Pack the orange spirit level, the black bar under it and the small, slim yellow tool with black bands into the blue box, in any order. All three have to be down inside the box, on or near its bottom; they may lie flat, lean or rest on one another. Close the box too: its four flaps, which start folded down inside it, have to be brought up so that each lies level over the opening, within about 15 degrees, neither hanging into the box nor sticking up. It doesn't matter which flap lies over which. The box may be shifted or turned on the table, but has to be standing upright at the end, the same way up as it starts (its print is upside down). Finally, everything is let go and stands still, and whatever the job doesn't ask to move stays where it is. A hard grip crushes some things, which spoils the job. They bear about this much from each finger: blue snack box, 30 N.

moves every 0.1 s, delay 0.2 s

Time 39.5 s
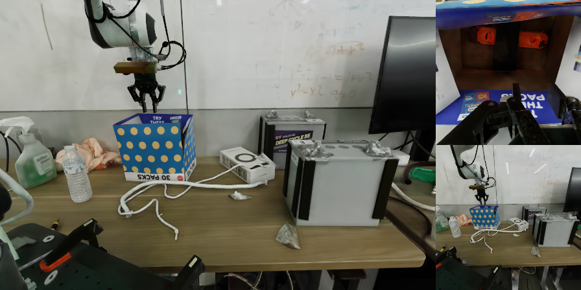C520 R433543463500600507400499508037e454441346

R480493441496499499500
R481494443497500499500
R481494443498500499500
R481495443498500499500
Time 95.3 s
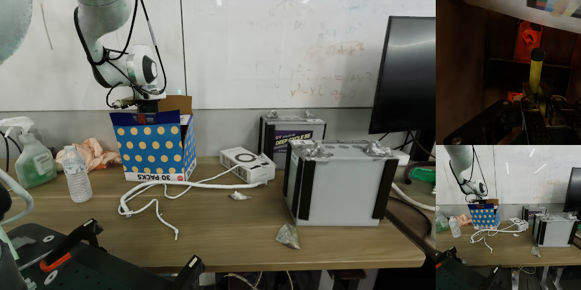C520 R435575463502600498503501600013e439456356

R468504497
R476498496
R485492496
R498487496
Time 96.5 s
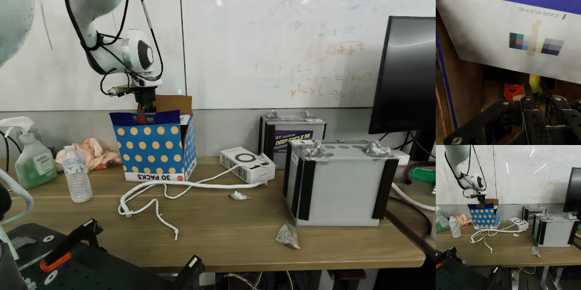C520 R438560464503600501506498600013e439448352

R509491494498498504490
R509502496497498503490
R509509495497498503490
R508510496497497503490
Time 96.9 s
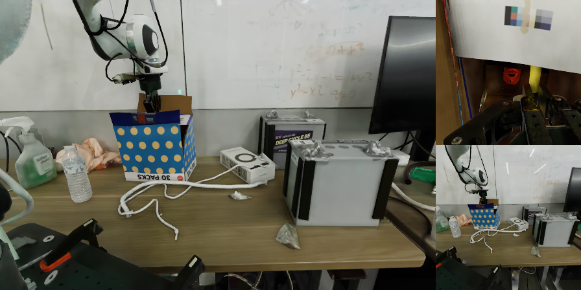C520 R442552464503600502506498600013e441444350

R507510497498497504490
R507509497498498504490
R507509497498498504490
R506509497498498504490
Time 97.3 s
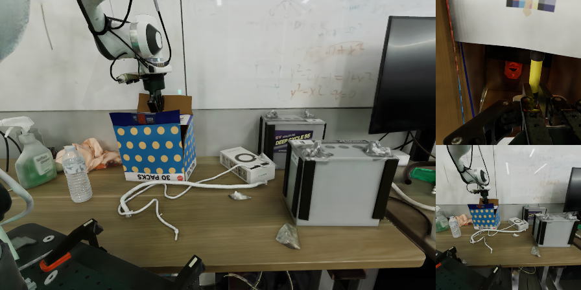C520 R445552463503600501506499600013e442444350

R502509497498498503490
R499509497498498503490
R497509497498498503490
R496509497498498503490
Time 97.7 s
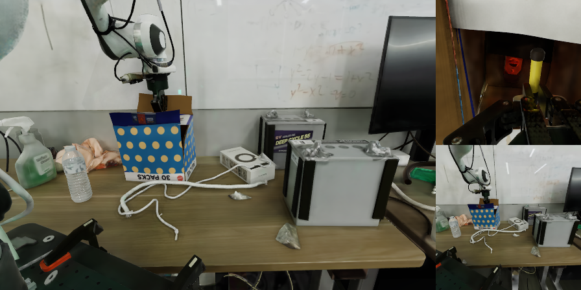C520 R447552463503600501506499600013e443444350

R496509497498498503490
R496509498499498503490
R497508500499499503490
R498506501
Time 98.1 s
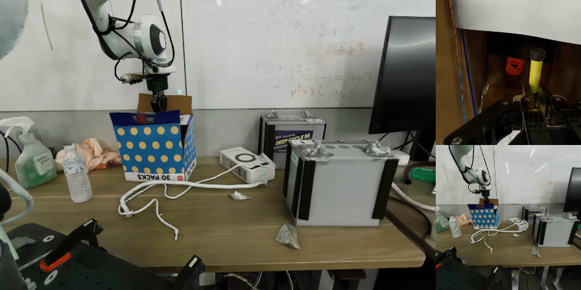C520 R447553463502600500505500600013e444444350

R499503502
R500500503
R499499503
R499498504
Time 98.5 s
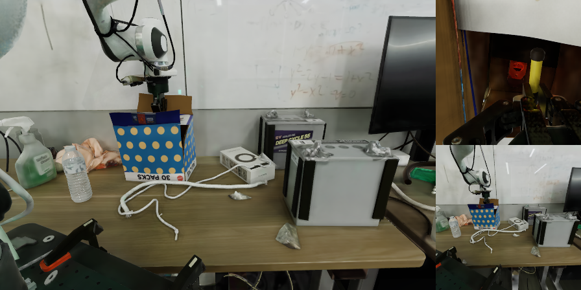C520 R447555462500600499504501600013e444445350

R499499503
R500500502
hold
hold
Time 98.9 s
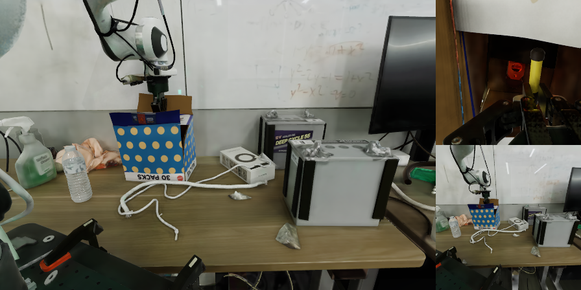C520 R446554463500600499504501600013e444445350

hold
hold
hold
hold
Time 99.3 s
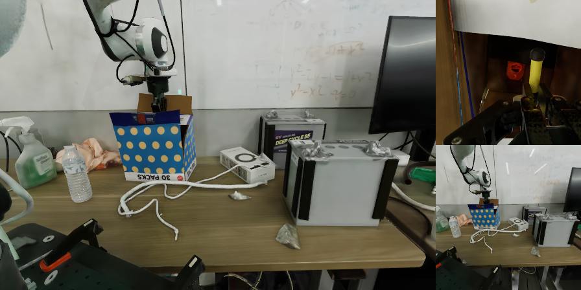C520 R446555463500600499504501600013e444446351

R497513503500502502490
R493528507500504504490
R490540511501505505490
R488548512501504507490
R487550512503503509490
R487547511503502510490
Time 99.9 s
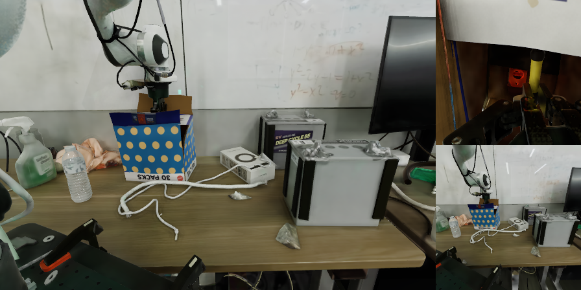C520 R444563463495600498507503600013e445450353

R492532510503501508490
R493525508503501506490
R493520507504500505490
R492519505504500505490
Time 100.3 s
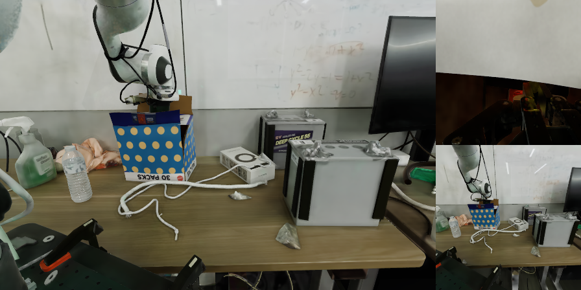C520 R441576464487599498509503600013e447458356

R492519504503500504490
R494517503503500503490
R495514503503499503490
R496512504503499503490
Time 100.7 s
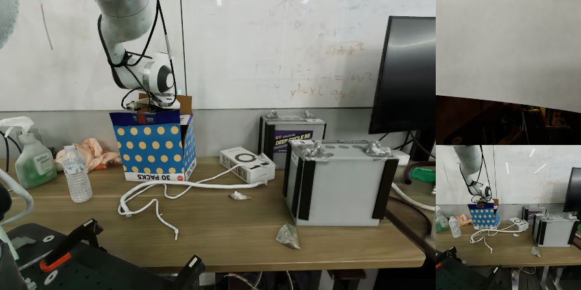C520 R439581464483599499510503599013e448461357

R496510504503500503490
R497510504503500502490
R497510504503500502490
R497508504503500501490
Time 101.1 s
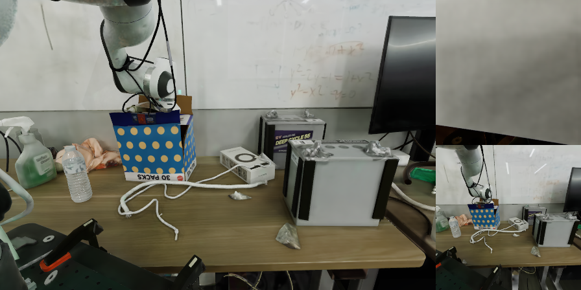C520 R438584463480598499509503600013e449463358

R497506504503500501514
R498503505503500501511
R498501505503499501511
R499501505
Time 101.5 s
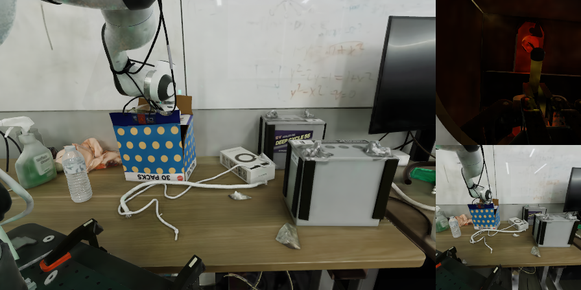C520 R438586463480598499510503600022e449464358

R499502504
R499502503
R499502501
hold
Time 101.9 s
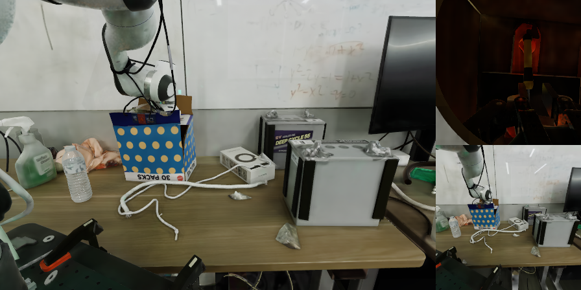C520 R438586465479598501509501600024e449464358

hold
hold
R501499498
R501499498
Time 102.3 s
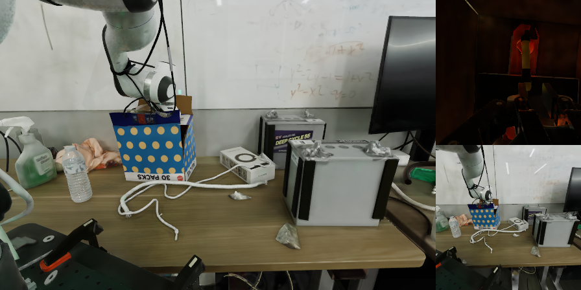C520 R438586465479598502509500600024e450464358

R500499498
R500499498
R500500498
R500499498
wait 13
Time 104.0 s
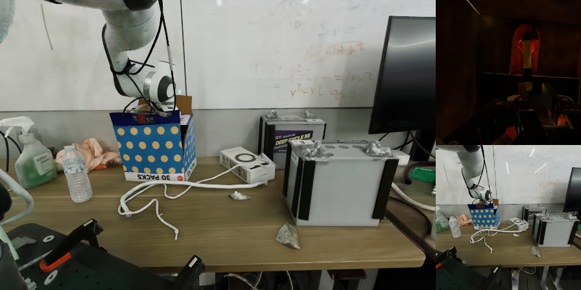C520 R438586464479598502509500600024e450463358

R503489499500501498476
R506478497500502497476
R509464494499502495480
R513454491499503494490
R514446489498502491500
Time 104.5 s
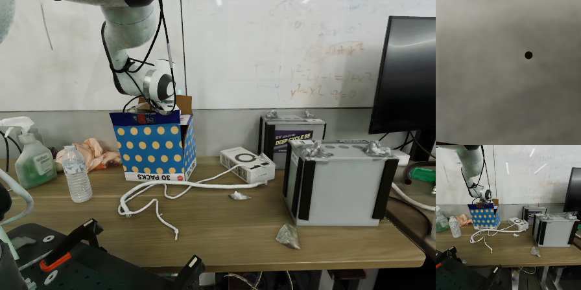C520 R438582465479598503509499600000e449460357

R515441487497502489500
R515433486496501487500
R515426487495502486500
R513423492495502485500
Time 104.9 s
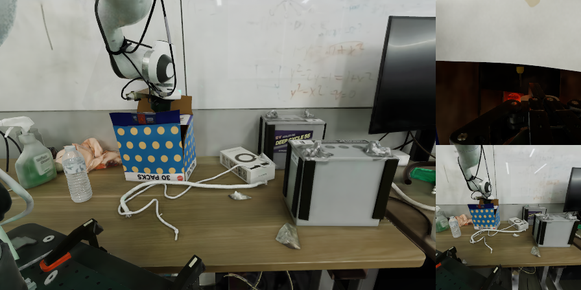C520 R442565464485599504509497600000e448450352

R512422498496502485500
R510429511497502488500
R508436523497502492500
R509449535499502494500
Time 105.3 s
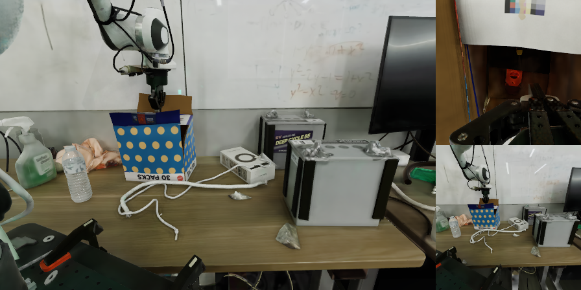C520 R444542463495600502509499600000e445441348

R511461544501502494500
R510481538501502494500
R507498528500502495500
R505507518499502495500
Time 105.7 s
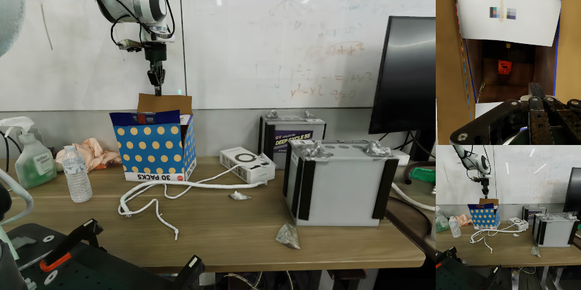C520 R445525471496600503509497600000e445442348

R505509512498502495500
R505506508498502495500
R505503507498502495500
R503500508500502496500
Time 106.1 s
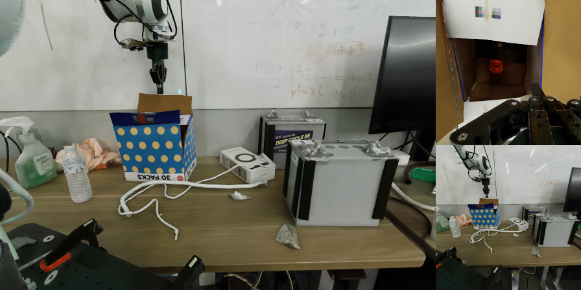C520 R446527473497600502509498600000e444447351

R501495510501501497500
R500490510503501498500
R500487508
R501489505
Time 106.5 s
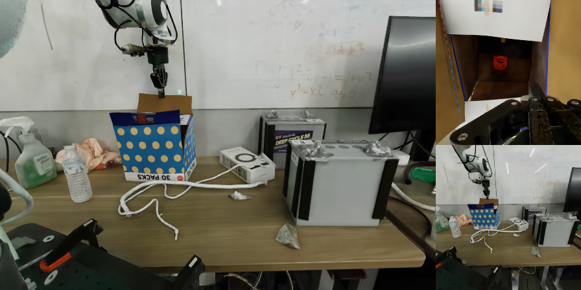C520 R446530474500600500511500599000e444451353

R501493502
R501498499
R500500497
R500501497
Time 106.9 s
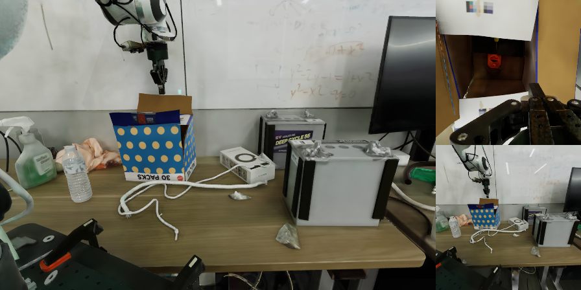C520 R447527476501600503511497599000e444451354

R500501497
R500501497
R500501497
R500500497
R500500498
R500498498
R500498499
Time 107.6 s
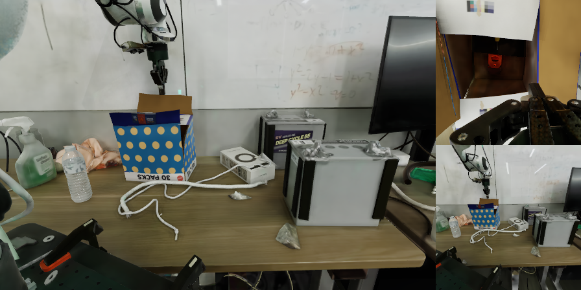C520 R447528476501600502511498599000e444451353

R500497500
hold
hold
hold
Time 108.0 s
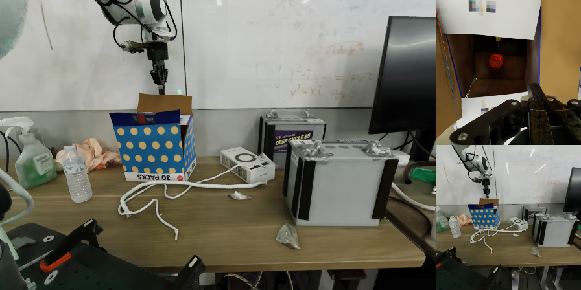C520 R447527475501600502511498599000e444450353

R499502501
R499502502
R499501502
R499500502
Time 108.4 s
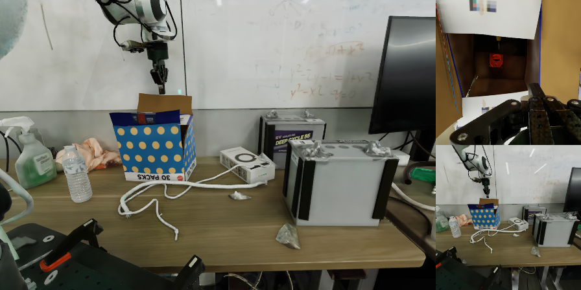C520 R447527475501600502511498599000e444450353

hold
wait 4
R500498510507500500500
R501496520514500499500
R502494524519500498500
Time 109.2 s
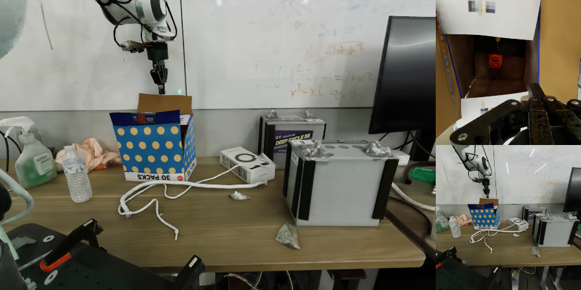C520 R447527478501600507511493599000e444449352

R503493523521501498500
R503493524521501497500
R504494525519501496500
R504495528513501496500
